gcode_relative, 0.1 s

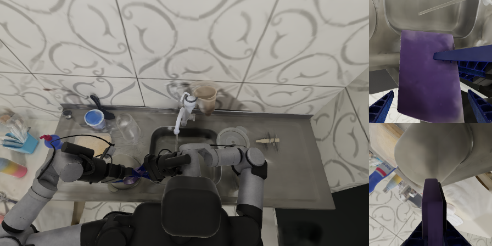R 234 189 227, 5 73 -68, -69 -47 -55, 17. L 200 216 255, 10 -57 -82, 10 -81 58, 94. Camera 0 1 1128, 48 0 -88, 4 -100 2

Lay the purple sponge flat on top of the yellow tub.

T1 G91 G1 X0.0 Y0.0 Z0.0 A0.0 B0.0 C0.0 S12.2
T2 G91 G1 X0.2 Y0.2 Z0.3 A0.2 B0.1 C0.1 S53.9
